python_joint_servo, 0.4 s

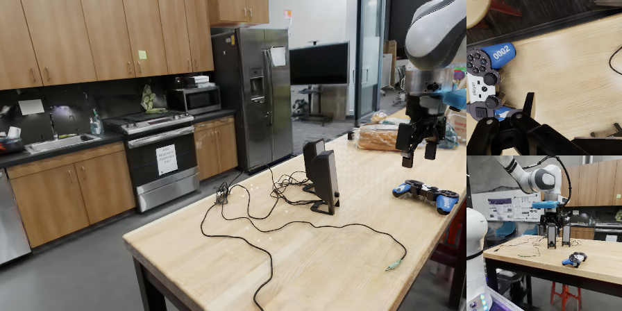R joints -9 -23 -13 -146 -4 122 -14, 377 -147 156, -3 2 -100, 7 100 2, 88. Camera 66 550 413, 81 -50 -30, -54 -84 -8
arm.servo_j([-0.150, -0.406, -0.222, -2.544, -0.068, 2.137, -0.253])
arm.gripper.move(0.088)

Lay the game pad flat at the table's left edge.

arm.servo_j([-0.180, -0.275, -0.301, -2.482, -0.075, 2.215, -0.357])
